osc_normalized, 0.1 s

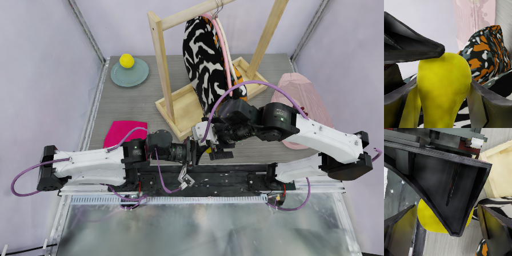R 70 -25 279, 3 67 -74, 96 19 21, 76. L 76 -25 263, 1 -97 -23, 17 23 -96, 49. Camera -193 33 902, 46 1 -89, 0 -100 -1

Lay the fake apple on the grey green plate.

[0.001, -0.051, 0.037, -0.005, 0.001, 0.002, -0.76, 0.024, 0.089, 0.021, -0.029, 0.031, 0.034, 0.84]
